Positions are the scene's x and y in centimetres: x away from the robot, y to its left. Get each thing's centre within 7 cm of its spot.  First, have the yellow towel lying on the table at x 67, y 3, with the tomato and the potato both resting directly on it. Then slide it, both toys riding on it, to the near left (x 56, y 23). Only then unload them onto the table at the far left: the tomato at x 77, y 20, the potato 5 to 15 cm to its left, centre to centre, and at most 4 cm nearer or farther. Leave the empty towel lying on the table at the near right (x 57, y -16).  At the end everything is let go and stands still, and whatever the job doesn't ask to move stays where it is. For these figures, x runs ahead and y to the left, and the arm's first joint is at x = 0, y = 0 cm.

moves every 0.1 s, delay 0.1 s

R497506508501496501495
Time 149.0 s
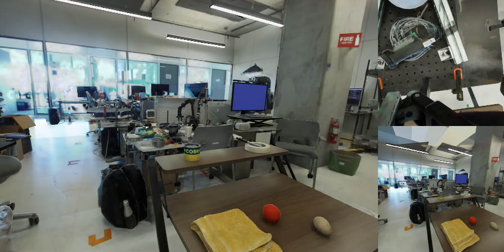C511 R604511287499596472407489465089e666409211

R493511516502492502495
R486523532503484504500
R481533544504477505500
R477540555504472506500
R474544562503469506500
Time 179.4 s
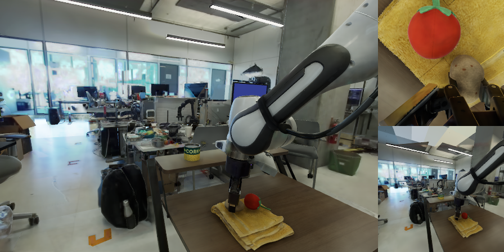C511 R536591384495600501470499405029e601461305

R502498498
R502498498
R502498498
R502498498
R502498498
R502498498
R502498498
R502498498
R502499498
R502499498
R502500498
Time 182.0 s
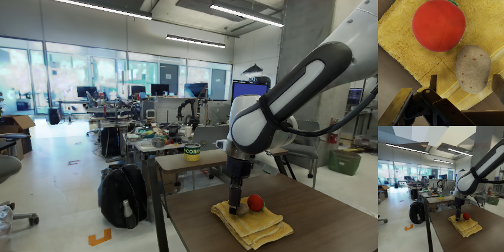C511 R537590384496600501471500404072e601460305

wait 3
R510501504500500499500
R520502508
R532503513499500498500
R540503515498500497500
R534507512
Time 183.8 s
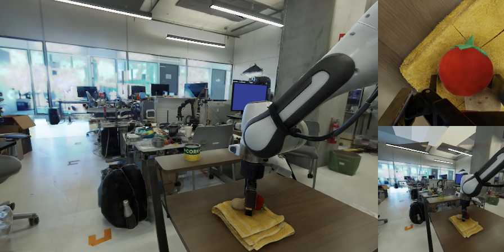C511 R551595389500600500470500405072e605461308

R496505502
R496504502
R497503501
R498503501
R499503500
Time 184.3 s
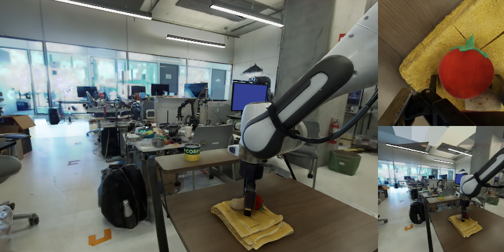C511 R550595389500600500471500404072e605462308

R500502500
R500502500
R500502499
R507503503
R515503507
R527503513
R538503519
R547503523
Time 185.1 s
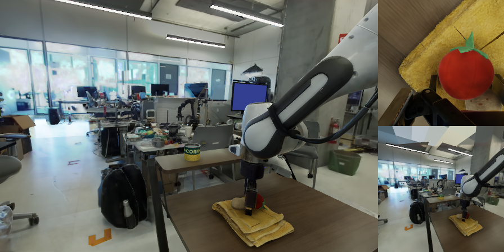C511 R554595392500600500471500404072e606462310

R551502525
R547502522
R541502518
R531502513
R523502509
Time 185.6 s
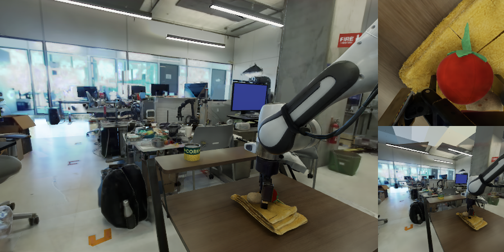C511 R570596401500600500470500405072e613462313

R514497504
R508493501
R504485501500500500514
R503477502500500500514
R503477501500500500511
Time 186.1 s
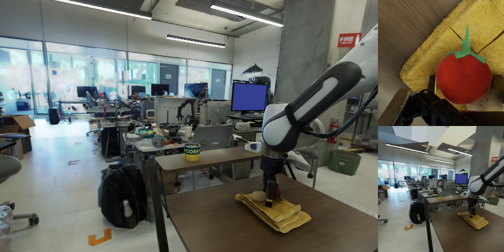C511 R572595402499600500470500404085e614462314

R504479499
R505482497
R506485496
R506486495
R506487494
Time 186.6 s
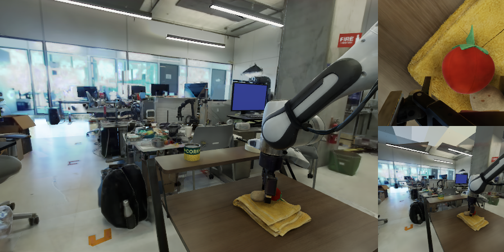C511 R571592404499600501470501404086e615461314

R505490493
R504494493
R502498495
R500501497
R499502499
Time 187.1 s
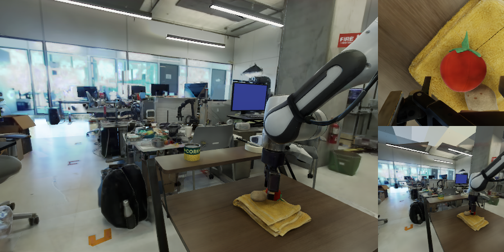C511 R573589402500600500470500404086e615458313

R499502501
R498501502
R499501503
R499501503
R499501503
R499501503
R499501503
R499501503
R498501503
R498501503
R498501503
R499501503
R499501502
R499502502
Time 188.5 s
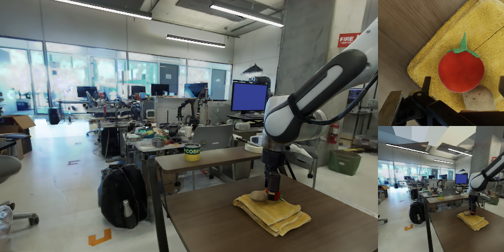C511 R573589402499600500470500404086e616458313

R499502501
R499502501
R502509503500500500486
R506516504500500500486
R506521504500500500489
R505523504
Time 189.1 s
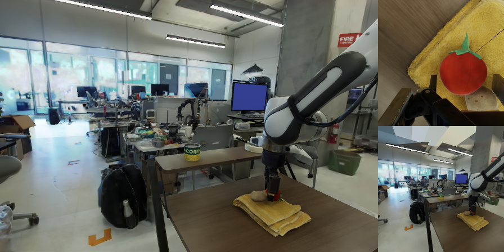C511 R574592403499600500470500405072e616459314

R502517503
R500510503
R495505496
R491504489
R485504479
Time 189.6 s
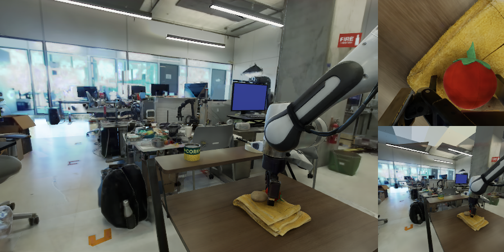C511 R574595403499600500470500405072e615462314

R480505468
R476504457
R474503448
R474502441499502498500
R476502438498502498500
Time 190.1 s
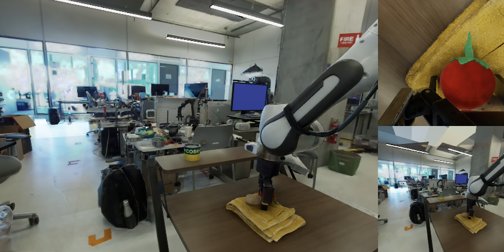C511 R563596395497600501473501404072e611459312

R478501437498503497500
R481501438498503497500
R482501439498503497500
R483501440499503497500
R484501441499503497500
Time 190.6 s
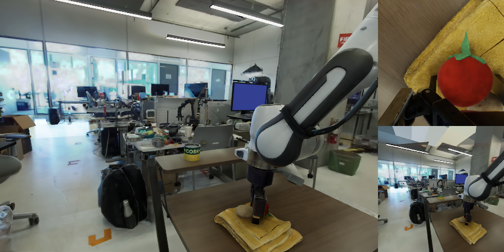C511 R551596378498600501472500404072e605454306

R485501442499503497500
R489501447499503497500
R492501453499503497500
R498501462499503497500
R502501469499502497500
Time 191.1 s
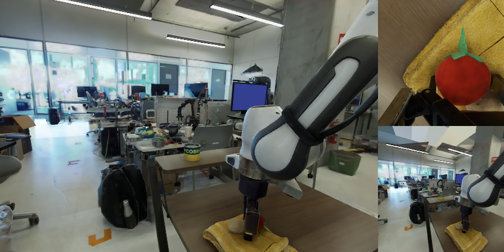C511 R542596363498600500472500404072e600451300

R507496477499502498500
R510492483500503498500
R511484487500503498500
R510476489500503498500
R509478490500503498500
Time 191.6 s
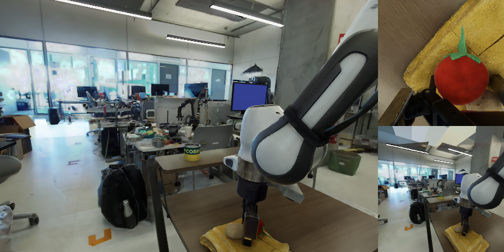C511 R541594361498600500473500404072e599449299

R510481490499503497500
R510486489499503497500
R511490489499503497500
R511492489499503497500
R511492489499502497500
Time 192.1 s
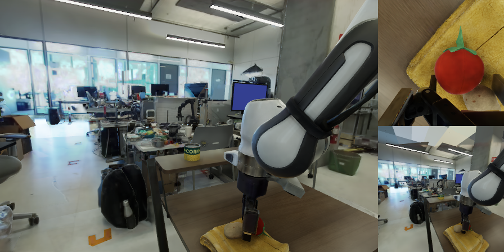C511 R540592360497600501472500404072e600446298

R510491491499502497500
R508492495
R506495498
R503498501
R501501501
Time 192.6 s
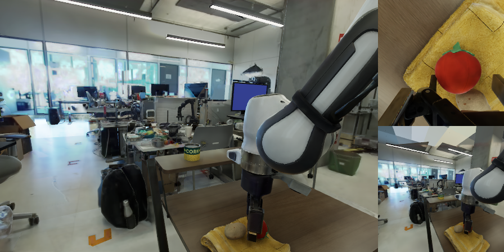C511 R543589358500600500470500405072e600443296

R499503502
R498503502
R498503502
R498503502
R498503502
R498503502
R498503502
R498503502
R498503502
R498502502
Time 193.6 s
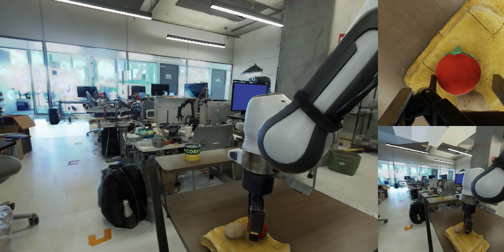C511 R544589358500600500470500405072e600443296

R497501502
R497501502
R498500502
hold
hold
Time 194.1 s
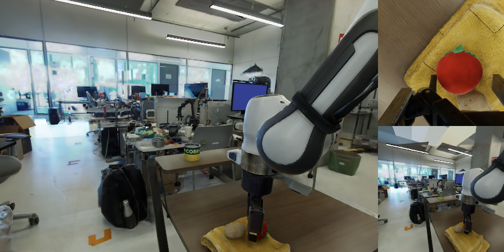C511 R543590358500600500470500405072e600444296

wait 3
R508500501
R515500503
R515500503500500500460
R513500501500499500460
R509500499500499501460
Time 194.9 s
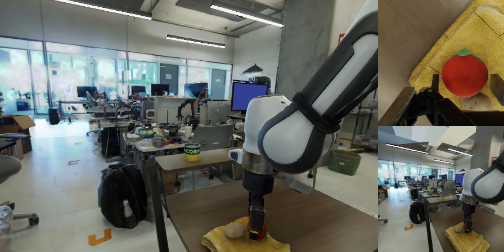C511 R545590360501600500469500405057e601444296

R506499497500498501460
R505499496500498501460
R505499496500498501460
R505499497500499501460
R504498497499500501460
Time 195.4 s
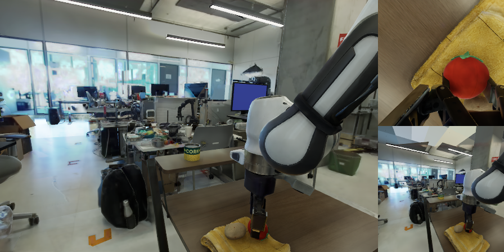C511 R546590360500600501470501405045e601444297

R503497497
R502497497
R500497497
R499497497
R498498498
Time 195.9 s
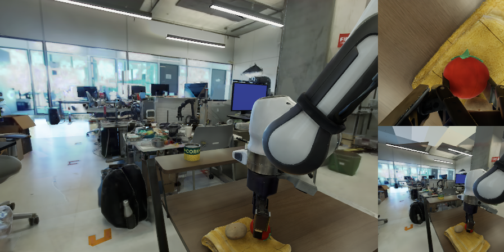C511 R547590359500600500470500405044e602443297

R498498499
R498499500
hold
R499488501
R499477501
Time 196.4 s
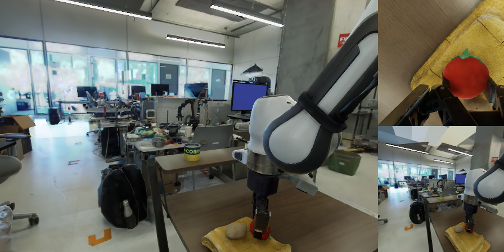C511 R547589359500600500470500404044e603441296

R499457502
R499441502500500500490
R494440512501501501490
R490445521503502502490
R481464539505503504490
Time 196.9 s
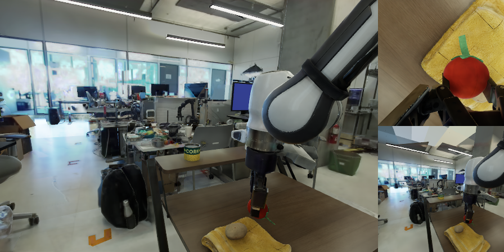C511 R544572363497600503470502405044e605435294

R473483554507504506490
R465498568509505507490
R459509577510505508490
R458527574509505508490
R459542568508504507490
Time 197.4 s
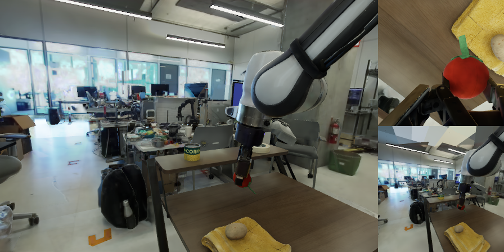C511 R535564383489599513466509406044e606439296

R465564554506503505490
R469580543504503504490
R475580532503502503490
R478574525503502502490
R481556520502501502490
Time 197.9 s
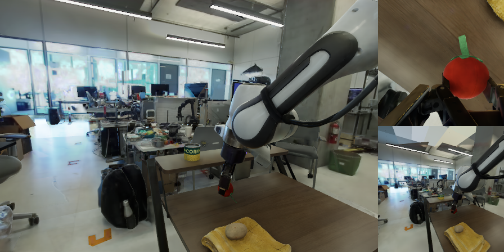C511 R529585394486598517464511407044e601459304

R483541517502501502490
R485524515502501502490
R487515511
R490510508501501501536
R491509505501501501536
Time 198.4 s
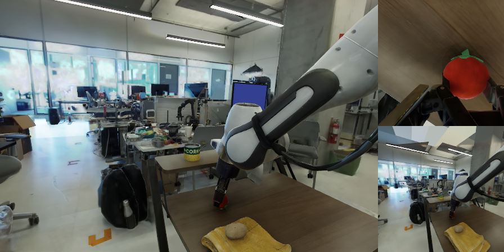C511 R526593398485597518464512407044e599471306

R493509504501501500536
R494510503500501500527
R494509502500501500517
R495506502500501500507
R496502502
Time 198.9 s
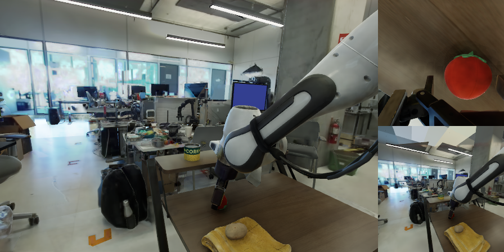C511 R525596398485597518464512408080e599474307

R497498501
R499496500
R500497500
R502498499
R503499499
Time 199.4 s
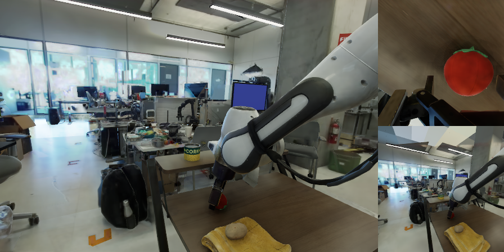C511 R524596399484597518463512408080e598476307

R503499499
R503499499
R503499499
R503499499
R502499498
R502499498
R501499498
R501499498
R501499498
R502499498
R501499499
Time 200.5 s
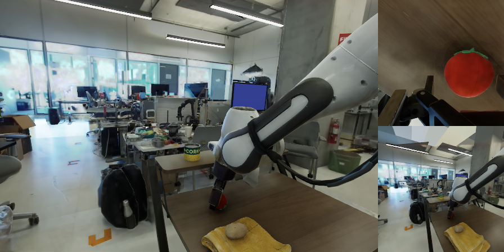C511 R524596399485597518463512408080e598476306

R501498499
hold
hold
hold
R501489499500500500493
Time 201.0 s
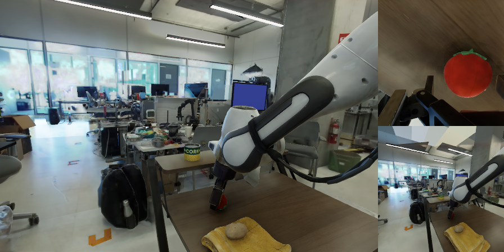C511 R525595398485597518463512408080e598473306

R502477497501500500493
R504459489500499500500
R507445481500497499500
R509449461498491498500
R512458443497486497500
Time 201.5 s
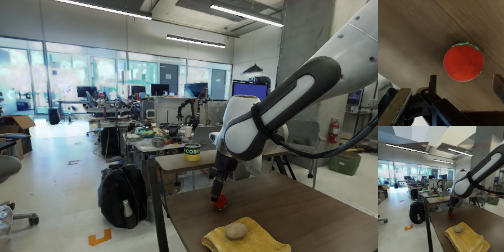C511 R525583396485597518464512407073e599463304

R514475425495480496500
R514486414495476496500
R513493415496475497500
R512494420497475498500
R510493439498479500500
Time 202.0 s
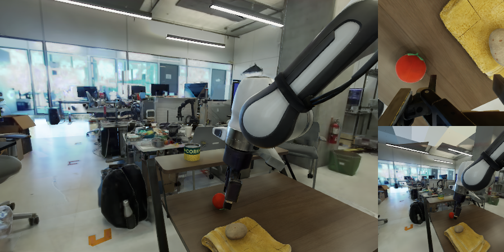C511 R530578367488599507486505401073e603444298

R507492456499482501500
R503491478500487502500
R500492494501491502500
R497494503502494502500
R494495507503495502500
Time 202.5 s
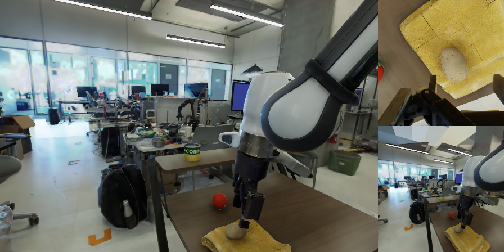C511 R533577354489599502497502400073e605436294

R492496508503495503500
R491497508503495503500
R492497507502496502500
R495499505
R496500504
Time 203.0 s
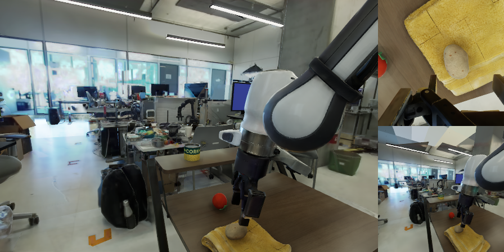C511 R532576355487599504501504400073e606436295

R496501503
R496501503
R497501502
R498502502
R499503501
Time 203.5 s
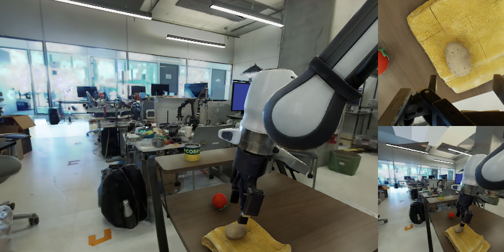C511 R531575356487599504502505400073e607436295

R499503501
R499503500
R500503500
R500502500
hold
hold
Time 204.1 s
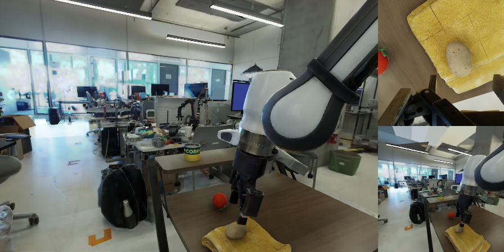C511 R531576356487599504502504400073e606437296

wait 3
R500510500500497500500
R500519501501493500500
R499533503501487500500
R497543506502484500500
R496540508502485501500
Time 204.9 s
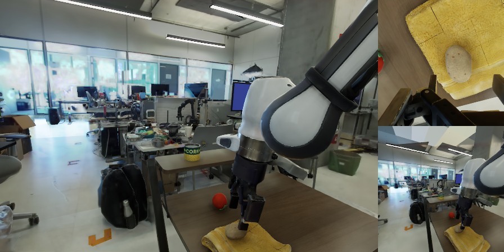C511 R532582356489599503511504401073e605440297

R494533509503488502500
R493520507502492503500
R493509506502496503500
R493502505501498503460
R495499504501499503460
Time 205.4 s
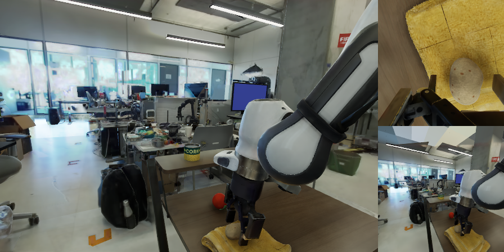C511 R532591357489599503521505402069e603447301

R496499503501499502460
R497500502501499502460
R498500502501499502460
R498501501501499502462
R500501500500500501471
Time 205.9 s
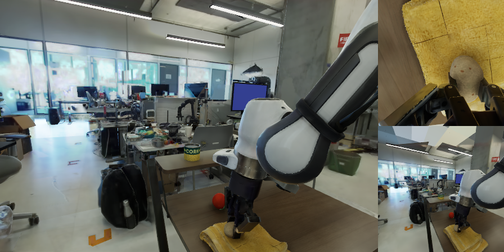C511 R530591358487599504522506403029e604447301

R500501499500500500471
R501500498500500500471
hold
hold
hold
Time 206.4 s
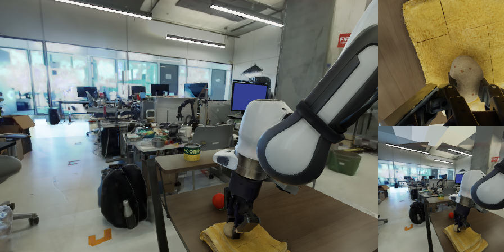C511 R530591358486599504522506403029e604448302

hold
hold
hold
hold
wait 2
R502488499
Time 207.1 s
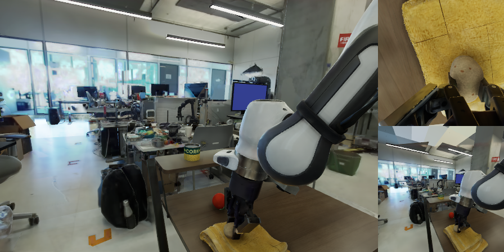C511 R530591358486599504522506403029e604447302

R503476499
R500462504501503500490
R498450507501507500490
R488455518501515501490
R480464526500523502490
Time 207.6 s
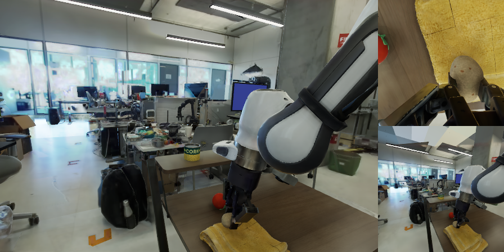C511 R528581361484598507518510402029e604445300

R469478536500530504490
R460490544501534505490
R454502549501534506490
R451512551501533506490
R455532546500527505490
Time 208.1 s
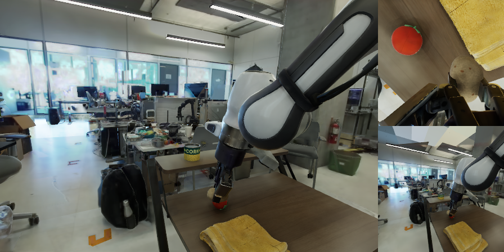C511 R517574375481597516481512403029e600449298

R460547541500522504490
R468556531499514503490
R475559524499509501490
R481548517499506501490
R484536513500505500490
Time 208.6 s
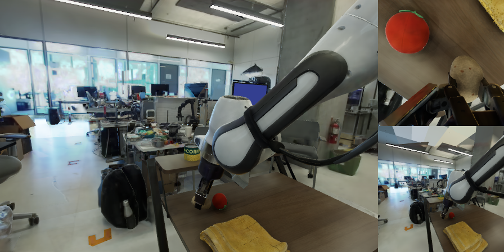C511 R509591384480596519466511407029e593467301

R486520510500504500490
R488508507500503500490
R490502504499503499539
R493500502499503499539
R495500501498503499538
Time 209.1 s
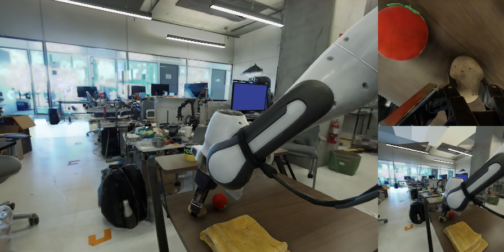C511 R507596386479596520465512407039e592477301

R496501501499503499529
R496502501499502499519
R496502501500501499509
R498501500
hold
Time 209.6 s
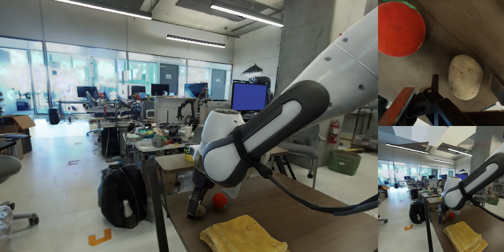C511 R505596386481596520463512408068e591479301

hold
R502499501
hold
hold
hold
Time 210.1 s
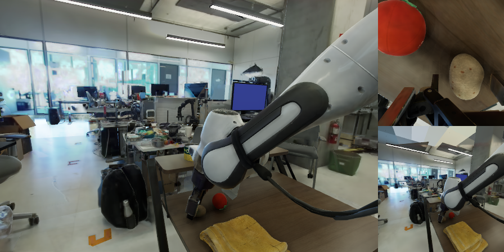C511 R505596387481596520463512408068e591477300

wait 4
R503487497
R504474495
R512457486498500499500
R522444476497500498500
R539451456493500495500
R554464439490500492500
R567481423487500489500
